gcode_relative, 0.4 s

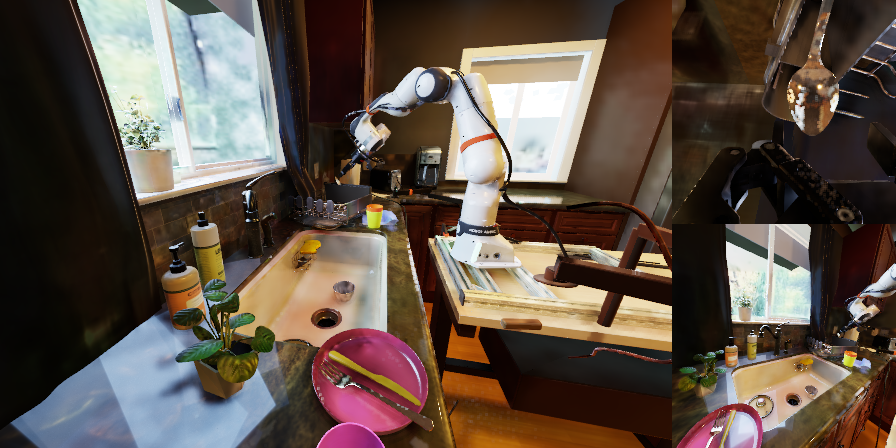R 592 -457 216, 69 -13 -71, 9 99 -10, 68. Camera 309 934 377, 21 -93 -31, -97 -22 0

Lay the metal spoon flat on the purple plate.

G91 G1 X20.7 Y-3.8 Z-21.5 A-0.3 B0.0 C0.4 S67.9
